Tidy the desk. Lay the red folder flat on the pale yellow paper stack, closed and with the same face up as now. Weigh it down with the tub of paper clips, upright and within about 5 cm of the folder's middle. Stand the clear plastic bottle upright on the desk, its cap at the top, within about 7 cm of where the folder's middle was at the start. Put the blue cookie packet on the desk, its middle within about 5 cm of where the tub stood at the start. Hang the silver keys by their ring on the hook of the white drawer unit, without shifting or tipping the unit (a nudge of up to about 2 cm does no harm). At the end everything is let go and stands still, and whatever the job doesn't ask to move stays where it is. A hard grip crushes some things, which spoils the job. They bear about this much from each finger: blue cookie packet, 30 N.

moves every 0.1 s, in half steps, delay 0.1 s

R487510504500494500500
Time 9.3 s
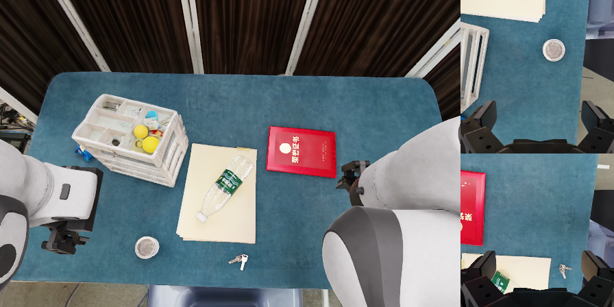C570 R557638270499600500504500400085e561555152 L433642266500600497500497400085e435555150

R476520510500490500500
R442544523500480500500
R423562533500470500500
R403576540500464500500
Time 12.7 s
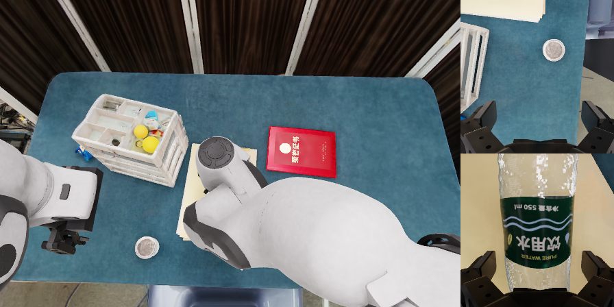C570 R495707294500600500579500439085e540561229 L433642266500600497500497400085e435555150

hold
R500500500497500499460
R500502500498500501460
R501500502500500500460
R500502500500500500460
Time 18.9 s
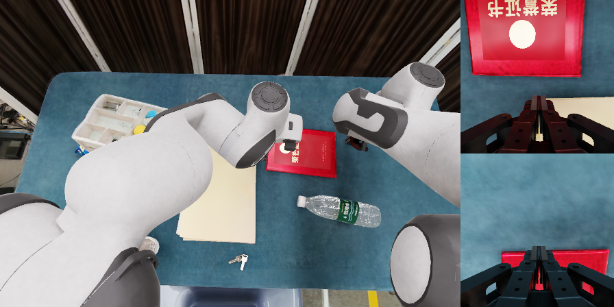C570 R592699333495600501489500401001e568568242 L526699327507599509490510401002e460576243

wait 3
R500514500 L503516501
R501532502 L504532501
R499556504 L504556501
R498566507500498500499 L505564503
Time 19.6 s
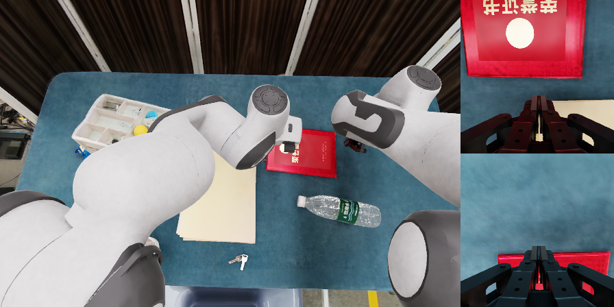C570 R592705333495600500489499401001e568570244 L526705327506599509490510401002e461578244

R499546504 L503546503
R502522506 L504524505
R501506504 L501506504
R499508503 L501506502
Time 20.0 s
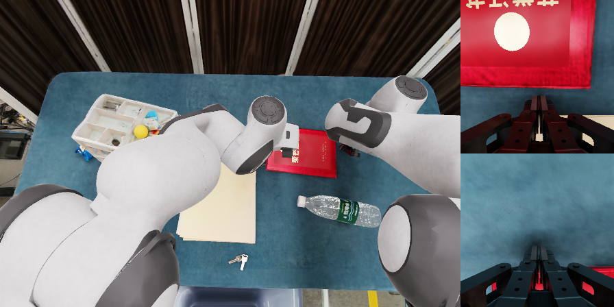C570 R592711333495600500490499401001e569574248 L526712327506599509490510401002e463583247

R498512501 L500510500
R501510502 L501510502
R501506502 L501506502
R501504502 L501504502
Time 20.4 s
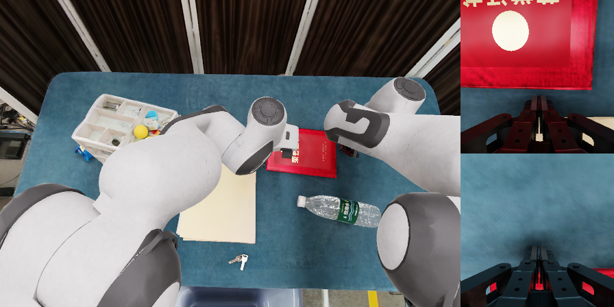C570 R592713333495600500490499401001e569574248 L526713327506599509490510401002e463583247

R501504502 L501504502
R501504502 L501504502
R501504502 L501504502
R501504502 L501504502
R501504502 L501504502
R501504502 L501504502
R499500503 L501500502
R499494503 L503496501
R494494502 L507496502
R491496499 L509496501
R489502497 L511500501
R487502498 L511502503
R487500500 L511502503
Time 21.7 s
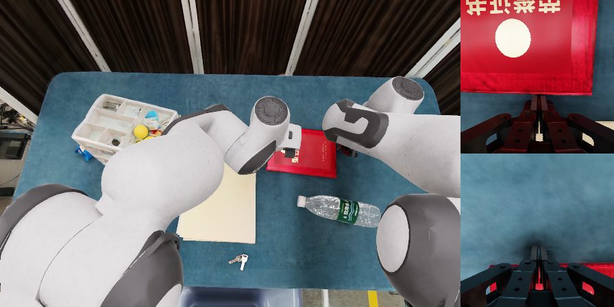C570 R590712333494600500490499401001e569574248 L528712327506599509490510401002e464584247

R487500498 L513500502
R480500496 L522500503
R473500496 L528500503
R473488496 L528488503
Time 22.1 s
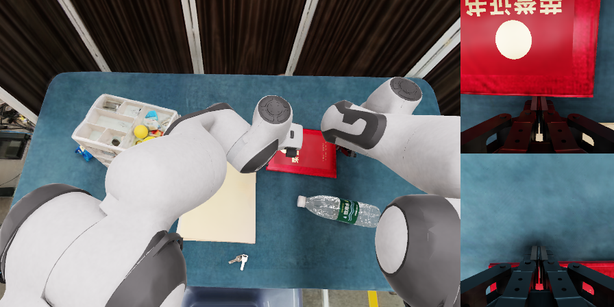C570 R590712333496600500490500401001e568573247 L528712328504600509489509401002e464584247

R473476496 L526476502
R472456497 L525452500
R471446495 L527436498
R473458494 L526448496
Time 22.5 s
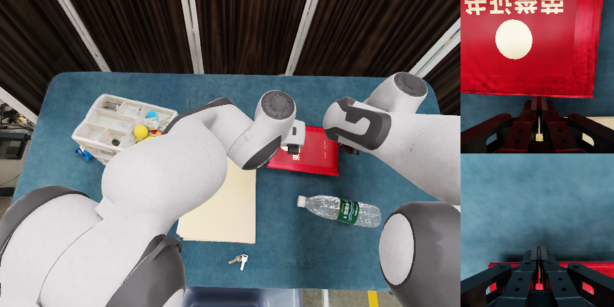C570 R590704334496600501490500401001e568570245 L528705329503600509490510401002e464582246

R473476494 L528468495
R473496494 L528490495502500493499
R472500497 L527494498502500493499
R472500497 L527492498502500493499
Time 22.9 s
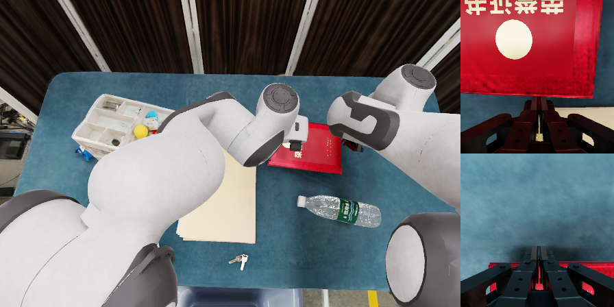C570 R590701333496600501490500401001e567568242 L529702328504600509490510401002e463579244

R472502497 L527492498
R472502497 L527492498
R473502496 L527494498
R473502496 L527494498
R473500496 L527494498
R472484498 L527476498
R472466497 L527458498
R457434483 L512426484
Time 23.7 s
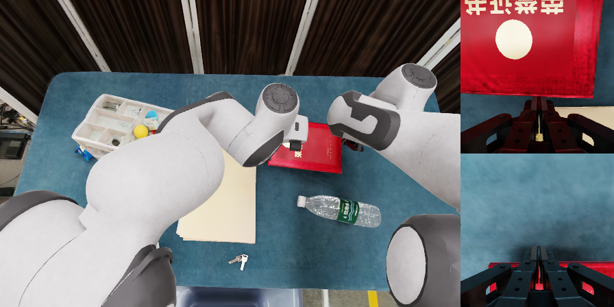C570 R590698333496600501490500401001e567565239 L528699328504599510490510401002e462576241

R443418468 L498410469
R415438445499496503499 L470432440500498494499
R400470431 L456462424500496494499
R391504422498496501499 L448494416502496493499
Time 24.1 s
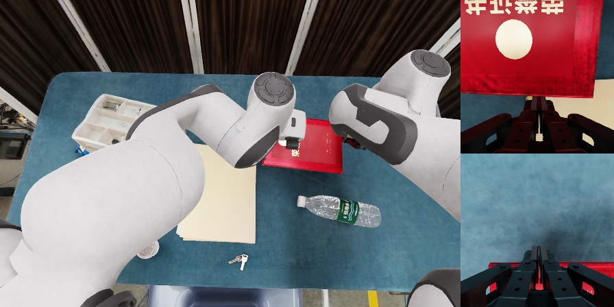C570 R580685325496600500491500400001e564557228 L518686318503600509492509401002e456565231

R391506428501496502499 L448498422504496492499
R389504431499496503499 L446496425502498493499
R389506431499496503499 L445498427502498493499
R386508434 L442502431502496493499
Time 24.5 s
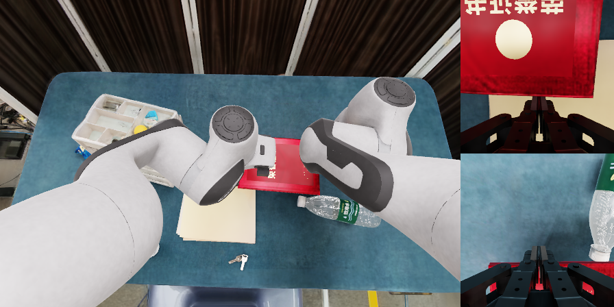C570 R560686309496600500495499400001e559552217 L498687301503600509495509401002e448555217

R385510436501496502499 L441502433504496492499
R384512439 L440504437504498494499
R384514441501496502499 L439504442504498494499
R383518443 L438510444503496495499
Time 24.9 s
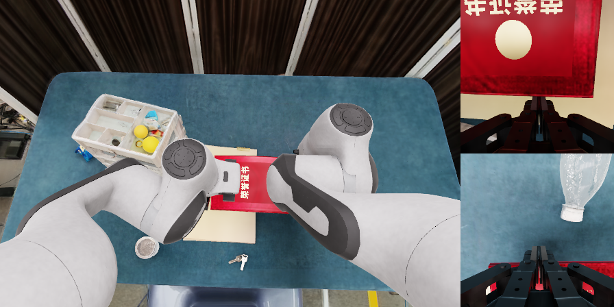C570 R543688299496600500497500400001e556550211 L482689288503600509498509400002e444550207

R382520446501496502499 L437514449504496494499
R392544453 L449538458504498494499
R405568459501496502499 L460560467505500496499
R436584477 L489574487
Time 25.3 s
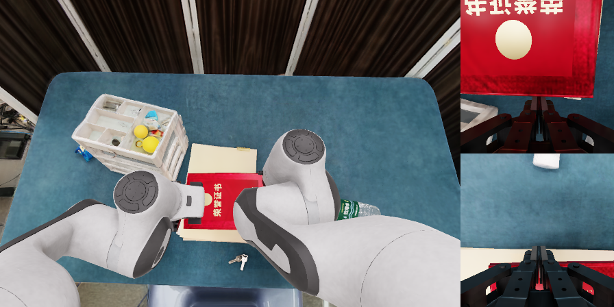C570 R526697289496600499500499400001e552551213 L465698277504600509500509400002e441550204

R457580491 L509572503
R473548500 L525546513
R473528500 L527526512
R472510498 L526508510
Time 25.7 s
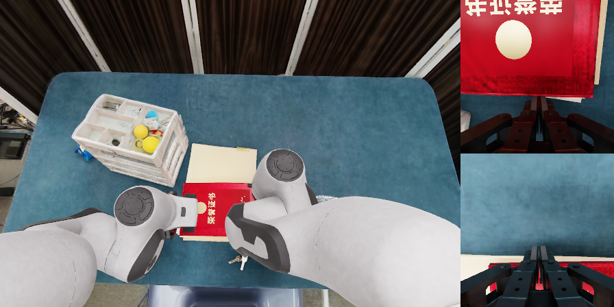C570 R524709288496600500500500400001e549556224 L463710276504600509500509400002e442553217

R473510496 L526506508
R473506496 L526504508
R472502498 L526498510
R474498498 L526496510
